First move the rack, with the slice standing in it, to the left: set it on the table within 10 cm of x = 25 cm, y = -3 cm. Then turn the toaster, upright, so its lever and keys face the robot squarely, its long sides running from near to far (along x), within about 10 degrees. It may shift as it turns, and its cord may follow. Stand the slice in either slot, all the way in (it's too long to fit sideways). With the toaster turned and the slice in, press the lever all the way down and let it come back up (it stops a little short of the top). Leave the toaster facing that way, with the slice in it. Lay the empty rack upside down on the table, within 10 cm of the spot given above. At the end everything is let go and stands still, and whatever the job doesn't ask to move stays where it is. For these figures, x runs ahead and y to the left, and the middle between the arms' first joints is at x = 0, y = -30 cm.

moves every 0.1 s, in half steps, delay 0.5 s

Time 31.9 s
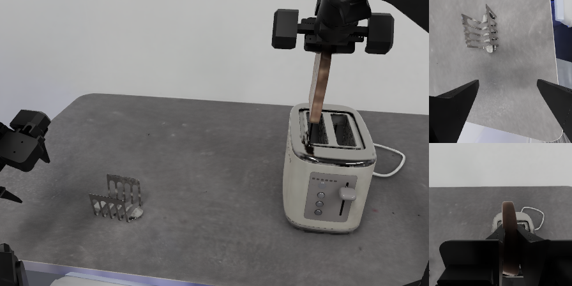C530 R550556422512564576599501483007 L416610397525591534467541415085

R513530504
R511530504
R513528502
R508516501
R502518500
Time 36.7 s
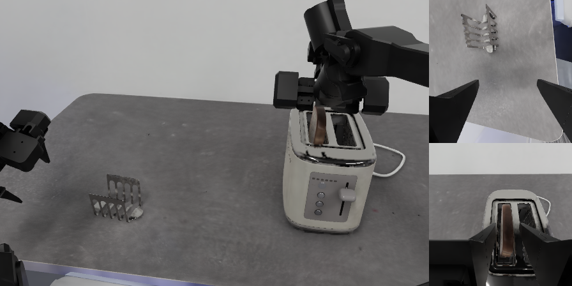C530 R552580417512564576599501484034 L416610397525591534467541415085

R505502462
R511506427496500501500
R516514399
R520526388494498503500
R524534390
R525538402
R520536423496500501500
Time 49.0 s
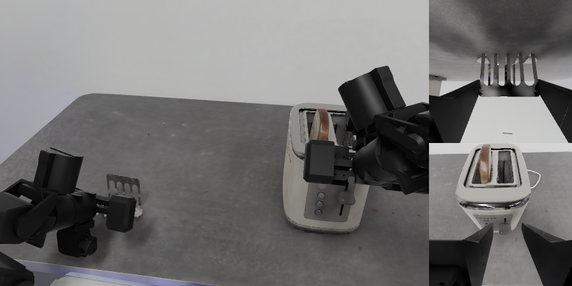C530 R559594381510567574599502484041 L446628408526552582404502529079

L493484520506494487500
L492480524507494482500
L492482524507494482500
L495488515504496489500
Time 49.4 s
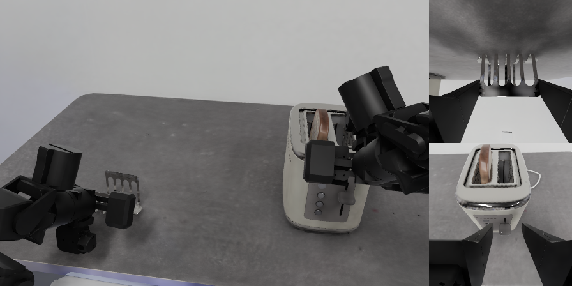C530 R559594381510567574599502484041 L445625408526551582404502529078

L495488517504496489500
L494486521505494485500
L493482526507492482500
L492482524507492482500
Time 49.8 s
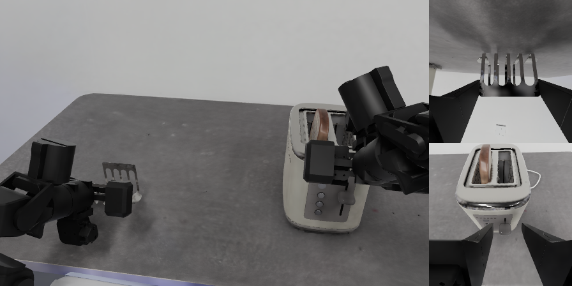C530 R559594381510567574599502484041 L444622412527546585404510525078

L495490515504496489500
L496494511502498491500
L496492513502498491500
L498492509503498495500
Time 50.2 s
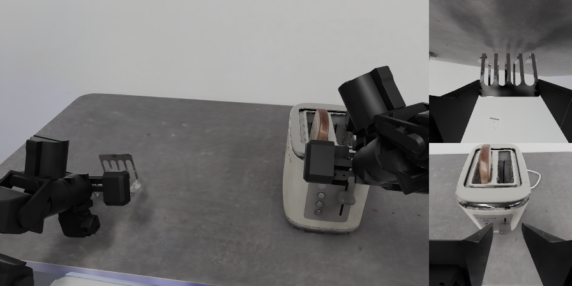C530 R559594381510567574599502484041 L443619415527540587404518522078

L499496504
L502500500
hold
hold
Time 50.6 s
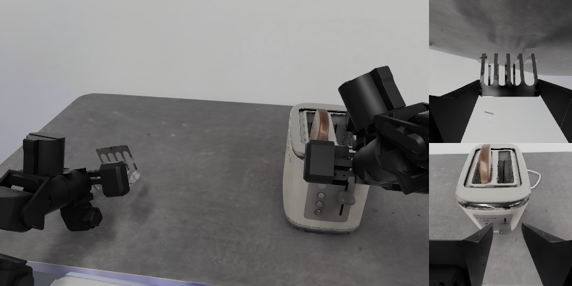C530 R559594381510567574599502484041 L442618419527536589405525519078

hold
hold
L500498502486484456500
L500498502474470413500
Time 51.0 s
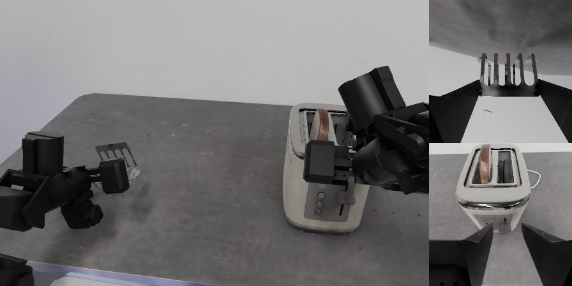C530 R559594381510567574599502484041 L442617419527534590405527519078

L502500500468462392500
L502502498466464394500
L500502498466464394500
L498502500466462394500
L500500500468462394500
L500498500468462392500
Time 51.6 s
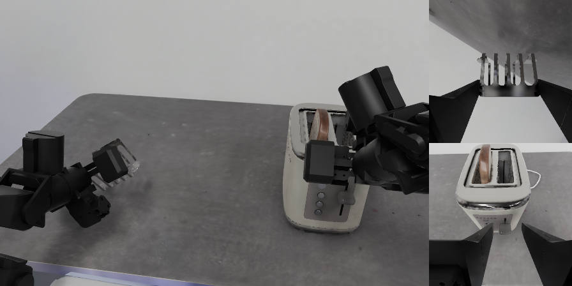C530 R559594381510567574599502484041 L442617419527534590416553505078

L502500500468462394500
L502500500468462392500
L500500500468464394500
L500502500466464394500
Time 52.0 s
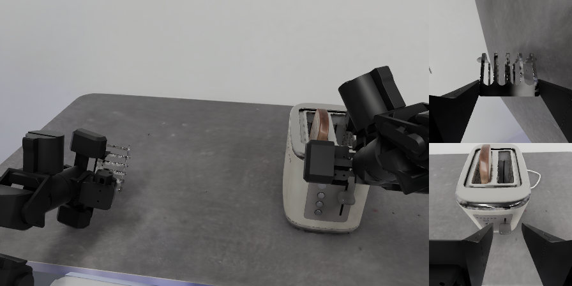C530 R559594381510567574599502484041 L442618419527535590475592472078

L502502500466464394500
L500500500466462394500
L500512502480476437500
L500524502494492479500
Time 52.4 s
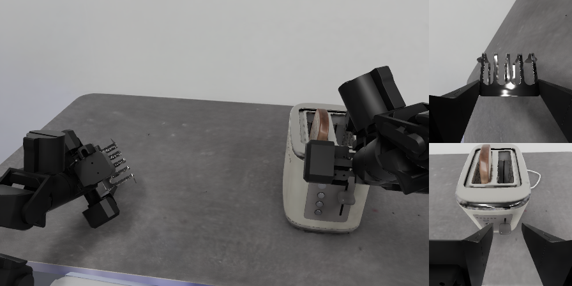C530 R559594381510567574599502484041 L443617419527534590559568456078

L500532500
L502532500
L502528502
L499524492492500501500
